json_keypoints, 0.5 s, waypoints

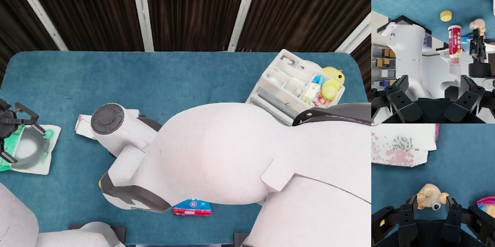R 267 146 62, 0 -3 -100, 8 -100 3, 44. L 244 401 212, -54 -77 -34, 82 -57 -1, 85. Camera 93 8 854, 35 -1 -94, 5 -100 3
{"right": {"points": [267.4, 150.3, 182.1, 264.7, 178.5, 61.1, 270.0, 114.3, 63.2]}, "left": {"points": [309.3, 493.6, 252.3, 287.1, 371.3, 211.4, 201.3, 431.4, 212.3]}}

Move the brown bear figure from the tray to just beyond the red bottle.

{"right": {"points": [268.0, 151.3, 184.1, 264.7, 192.5, 62.3, 272.2, 100.7, 66.0]}, "left": {"points": [309.1, 493.6, 252.6, 287.2, 371.2, 211.6, 201.1, 431.4, 212.4]}}
